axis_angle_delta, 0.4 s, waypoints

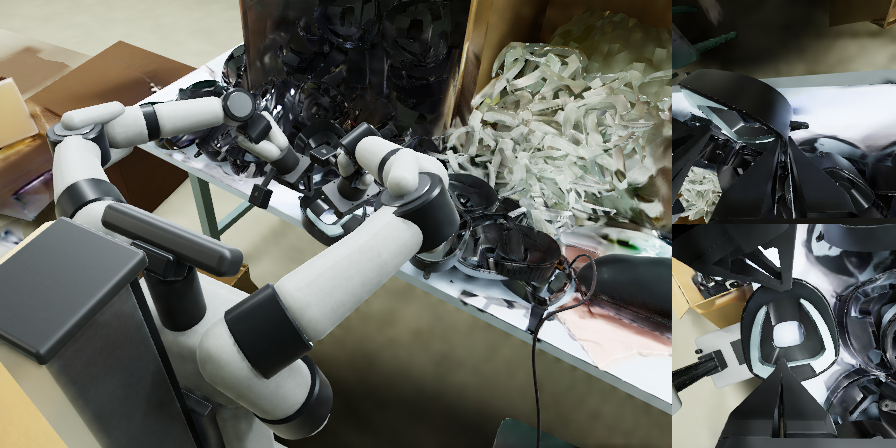R 439 9 56, 12 35 -93, 93 -36 -2, 0. L 474 103 48, 30 -33 -90, 31 92 -23, 10. Camera -304 -370 843, 63 33 -70, 46 -89 0

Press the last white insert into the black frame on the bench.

right position: 0.9 -0.8 0.2; rotation: -0.98 0.02 -0.19 2.2
left rotation: -0.13 0.40 -0.91 0.8; gripper: 0.0
